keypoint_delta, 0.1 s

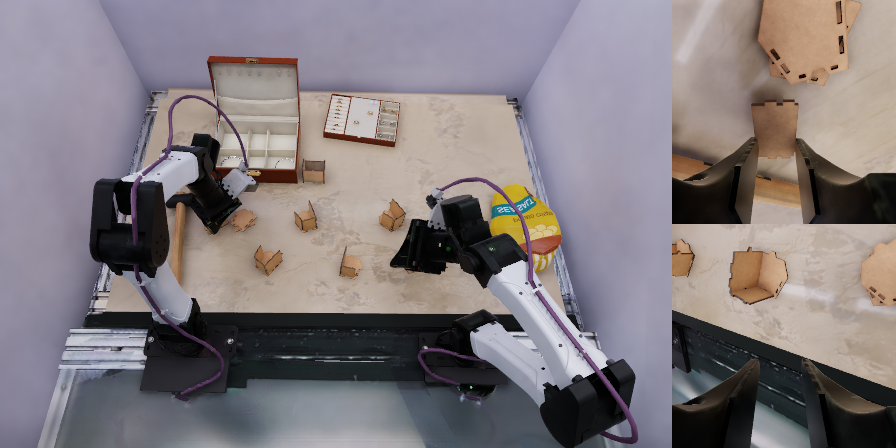R 158 827 346, -51 77 39, 85 53 5, 34. L -290 927 486, 11 99 4, 63 -4 -77, 30. Camera 960, 2 88 47, 100 -2 0

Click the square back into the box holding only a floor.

R445458540502495509493492509 L525456491530488536574487494
